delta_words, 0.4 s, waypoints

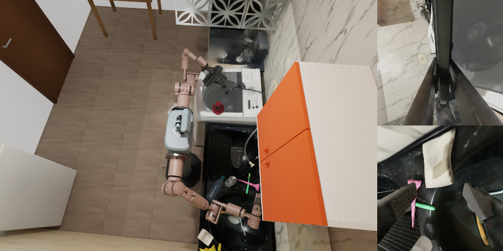R 550 1750 93, 34 90 26, -24 35 -91, 81. L 231 1649 1274, 78 27 -57, -14 96 26, 13. Camera 1826, 0 92 39, 100 0 0

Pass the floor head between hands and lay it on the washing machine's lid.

R left 1 down 2 tipleft 1 open 1 L down 10 near 1 tipaway 0 close 13
